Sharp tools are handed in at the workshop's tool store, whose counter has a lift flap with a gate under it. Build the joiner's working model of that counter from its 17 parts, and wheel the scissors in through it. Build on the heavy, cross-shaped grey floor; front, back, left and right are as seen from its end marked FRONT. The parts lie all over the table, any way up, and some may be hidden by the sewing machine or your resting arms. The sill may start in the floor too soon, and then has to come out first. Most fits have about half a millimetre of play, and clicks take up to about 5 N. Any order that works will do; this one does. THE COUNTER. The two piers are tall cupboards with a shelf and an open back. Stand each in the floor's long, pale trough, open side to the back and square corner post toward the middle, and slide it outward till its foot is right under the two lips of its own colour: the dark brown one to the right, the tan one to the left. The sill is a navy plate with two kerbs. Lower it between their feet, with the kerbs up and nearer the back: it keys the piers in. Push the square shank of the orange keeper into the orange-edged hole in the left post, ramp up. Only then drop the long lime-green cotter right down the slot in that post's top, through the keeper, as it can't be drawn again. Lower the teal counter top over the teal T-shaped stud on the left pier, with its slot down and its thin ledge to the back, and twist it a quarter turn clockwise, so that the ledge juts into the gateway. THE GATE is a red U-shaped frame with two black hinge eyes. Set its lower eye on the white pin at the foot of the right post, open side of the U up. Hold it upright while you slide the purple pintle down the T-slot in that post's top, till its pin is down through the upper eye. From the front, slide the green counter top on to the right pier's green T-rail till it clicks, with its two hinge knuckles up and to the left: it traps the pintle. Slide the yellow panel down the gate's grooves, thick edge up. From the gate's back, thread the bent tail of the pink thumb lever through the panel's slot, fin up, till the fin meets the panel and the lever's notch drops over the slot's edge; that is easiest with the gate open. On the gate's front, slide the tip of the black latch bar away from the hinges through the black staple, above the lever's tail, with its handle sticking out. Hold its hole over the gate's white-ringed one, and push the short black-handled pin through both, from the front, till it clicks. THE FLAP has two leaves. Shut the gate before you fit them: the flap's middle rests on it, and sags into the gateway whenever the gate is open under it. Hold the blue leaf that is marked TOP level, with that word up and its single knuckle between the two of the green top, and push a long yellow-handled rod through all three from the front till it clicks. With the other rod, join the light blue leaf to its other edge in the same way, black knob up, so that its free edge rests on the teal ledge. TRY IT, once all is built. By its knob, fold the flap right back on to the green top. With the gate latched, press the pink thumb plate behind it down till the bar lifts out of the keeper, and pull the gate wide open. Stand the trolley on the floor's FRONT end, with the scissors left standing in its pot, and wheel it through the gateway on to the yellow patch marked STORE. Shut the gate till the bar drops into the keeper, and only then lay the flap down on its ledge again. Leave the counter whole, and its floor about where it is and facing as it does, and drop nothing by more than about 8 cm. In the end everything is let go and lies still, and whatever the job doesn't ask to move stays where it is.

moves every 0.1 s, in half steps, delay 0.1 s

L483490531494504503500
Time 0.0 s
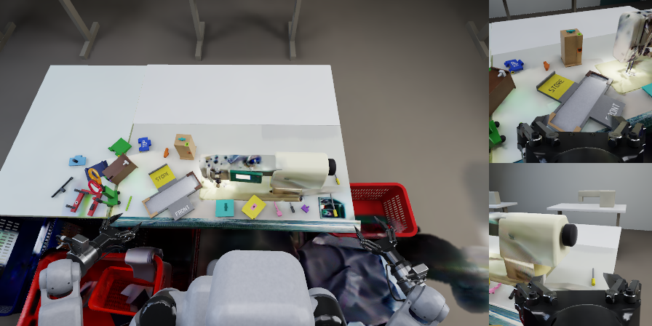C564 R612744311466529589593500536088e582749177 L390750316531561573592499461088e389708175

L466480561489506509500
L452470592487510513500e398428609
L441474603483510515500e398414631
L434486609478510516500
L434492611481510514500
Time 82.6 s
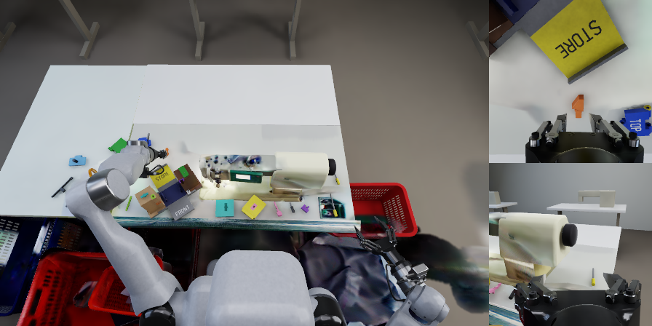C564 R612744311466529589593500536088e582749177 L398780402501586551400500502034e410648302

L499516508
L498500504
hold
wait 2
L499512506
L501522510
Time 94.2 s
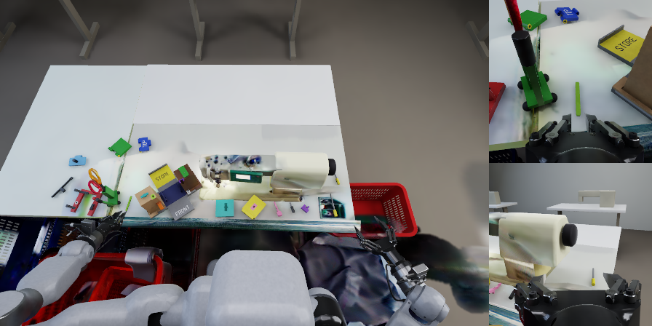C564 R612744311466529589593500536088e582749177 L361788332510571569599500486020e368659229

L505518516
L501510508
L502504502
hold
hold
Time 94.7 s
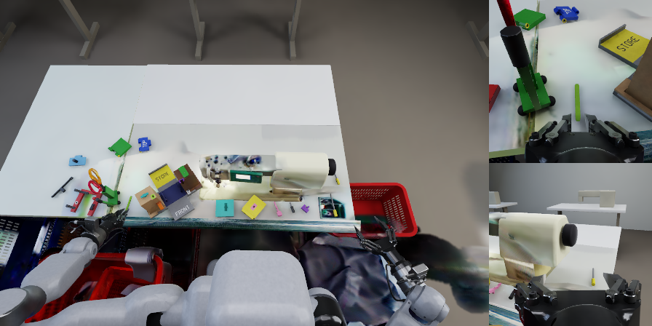C564 R612744311466529589593500536088e582749177 L362791335510571570599500486020e367663230

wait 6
L500504498
L500504500
hold
hold
hold
hold
L500502500500500500480
L500500500500500500480
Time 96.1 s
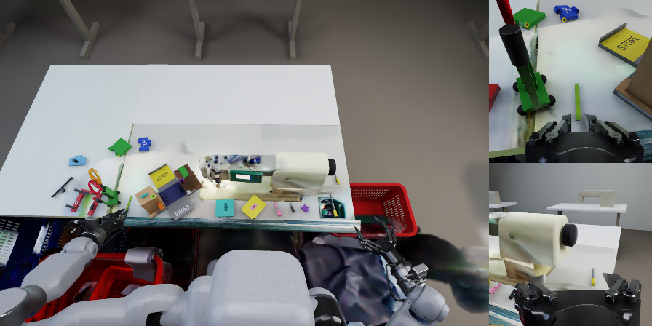C564 R612744311466529589593500536088e582749177 L362791335510571570599500486015e367663230

L500500500500500500489
L500500500500500500493
L500500500500500500493
L500500500500500500493
L500482500
L500464500
L506426503496512524493
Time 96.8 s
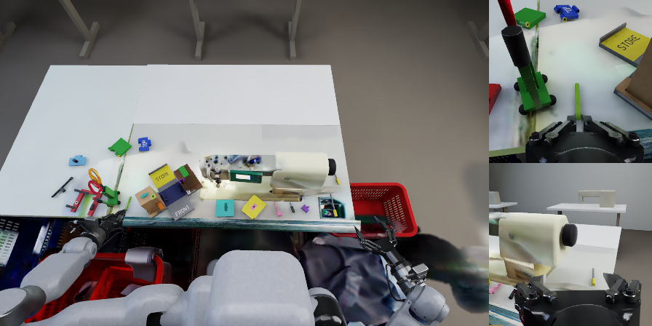C564 R612744311466529589593500536088e582749177 L361790335510572569599500486007e368661229

L512398505494524550493
L521378512496532564493
L528384506494536566493
L528386504496538568493
L524386504498538570493e587406498
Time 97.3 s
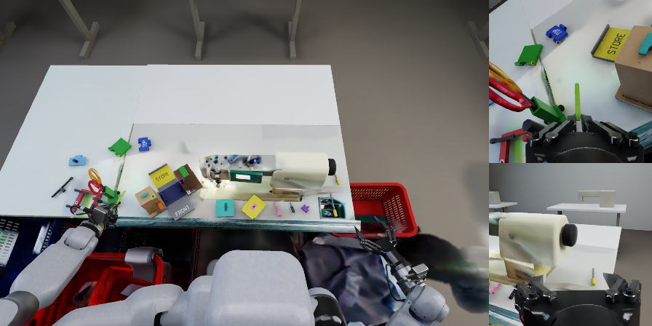C564 R612744311466529589593500536088e582749177 L361764335488575565581545463007e381640225

L526392500500538568493e593412498
L524394500502538566493
L520398498504540565493
L520398498504540565493
L516406495505538559493
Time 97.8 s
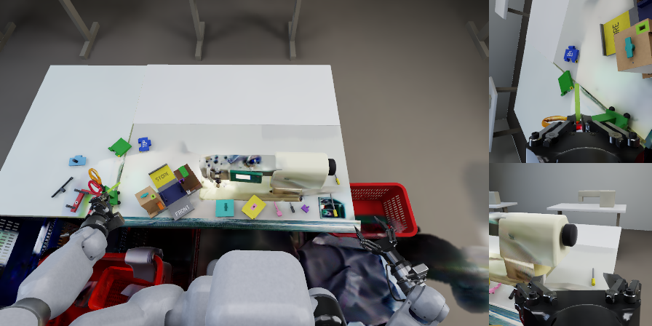C564 R612744311466529589593500536088e582749177 L365735337470559575522581446007e403621222

L512408497507538553493
L506410497508538549493
L504414496508536547493
L506414499510536545493
L506414499510538543493
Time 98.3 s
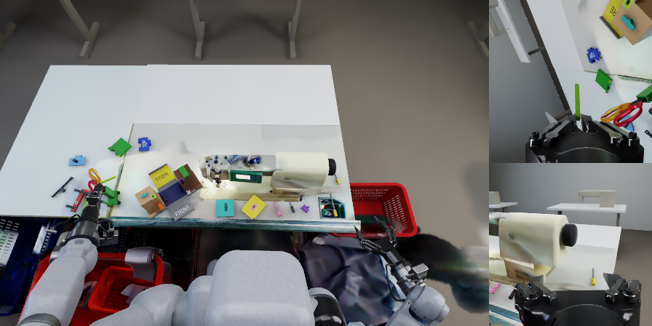C564 R612744311466529589593500536088e582749177 L370712337477540589462580454007e419615217

L516414499508542543493
L524412500508544545493
L550436504508548547493e501510466
L570460508508552547493e486512473
L578502509506556543493
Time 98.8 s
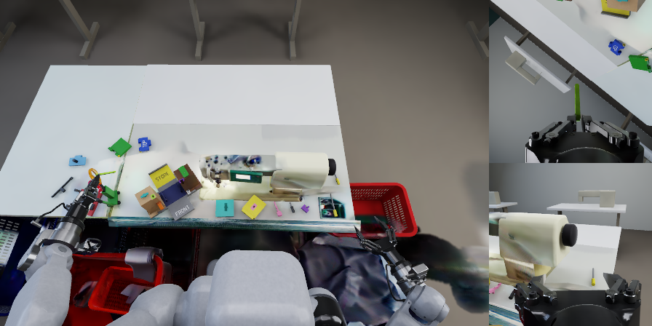C564 R612744311466529589593500536088e582749177 L381695338503531595418556485007e422615213

L571536510502558542493
L554572507496560542493
L540586506496560542493
L524594504492560541493
L522598504488564541493
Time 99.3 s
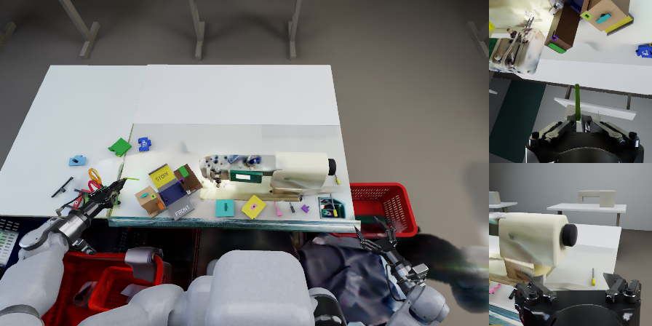C564 R612744311466529589593500536088e582749177 L398710339541540582409520536007e408619223

L517598508486564541493
L517598508484564541493e452530590
L515588507485554535493e461530575
L513574509488542527493
L507552507493522513493
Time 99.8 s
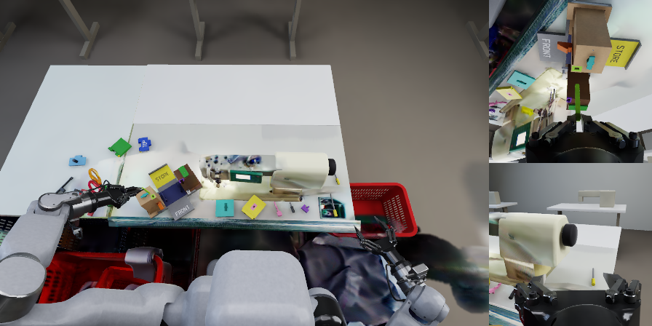C564 R612744311466529589593500536088e582749177 L403735338558567546437500578007e396625244

L501532506e476520504
L498516502e479516488
L502498504
L501490506
L500492504
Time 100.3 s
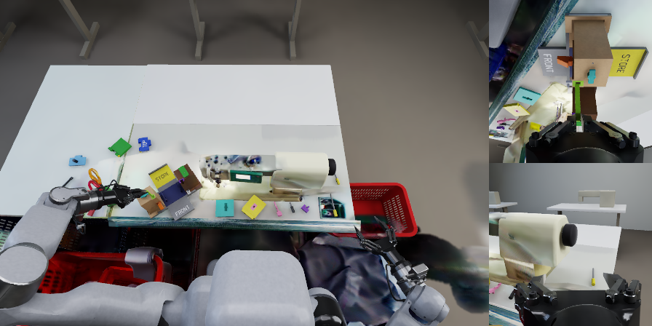C564 R612744311466529589593500536088e582749177 L404742338559570541442501582007e392628249

L500494504
L500494504
L500496502
hold
hold
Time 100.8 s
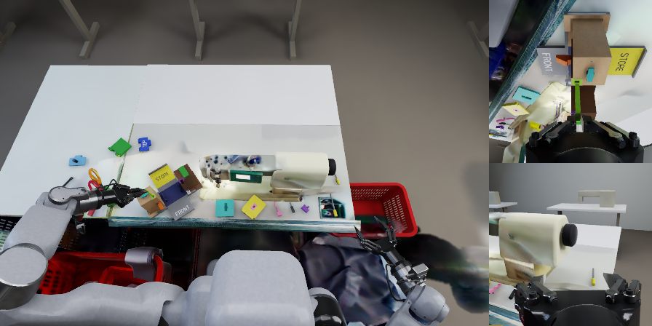C564 R612744311466529589593500536088e582749177 L404741339558570541442500582007e392628248

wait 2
L500504500
L500508500
L500512498
L500514496e477518484
L500516496e474520482
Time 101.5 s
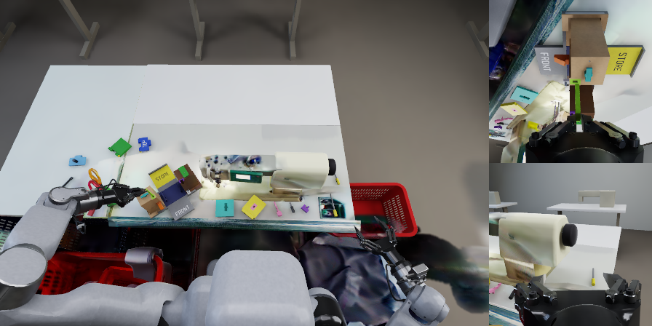C564 R612744311466529589593500536088e582749177 L403742339558570542442499581008e391628248

L504508500
L502506500
L500508500
L500510500e485514491
L500512498e483516488
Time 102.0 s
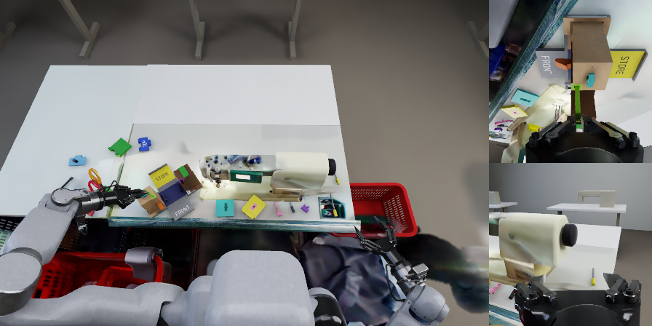C564 R612744311466529589593500536088e582749177 L403744339558570542442500581008e388631246

L502508500
L502508500
L500510498
L500512498
L500514498
